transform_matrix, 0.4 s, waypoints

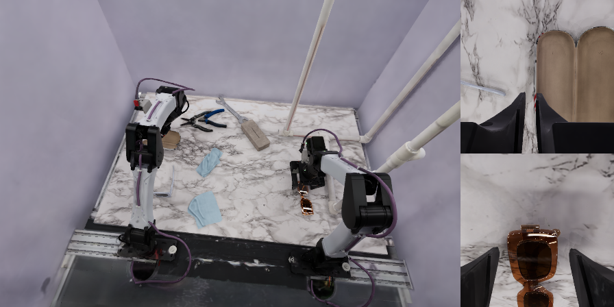R 295 -265 22, 23 6 -97, 13 -99 -3, 73. L 425 370 100, -8 72 -69, 96 -12 -24, 12. Camera -158 10 923, 54 3 -84, 9 -100 2
right matrix: 0.964 0.126 0.233 0.295 0.115 -0.992 0.059 -0.265 0.239 -0.030 -0.971 0.022; gripper: 0.073
left matrix: 0.257 0.963 -0.083 0.425 0.683 -0.120 0.721 0.370 0.684 -0.241 -0.688 0.100; gripper: 0.012

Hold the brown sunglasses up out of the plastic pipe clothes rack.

right matrix: 0.964 0.125 0.233 0.295 0.114 -0.992 0.058 -0.265 0.239 -0.030 -0.971 0.022; gripper: 0.032
left matrix: 0.257 0.963 -0.083 0.425 0.684 -0.120 0.720 0.370 0.683 -0.242 -0.689 0.100; gripper: 0.013
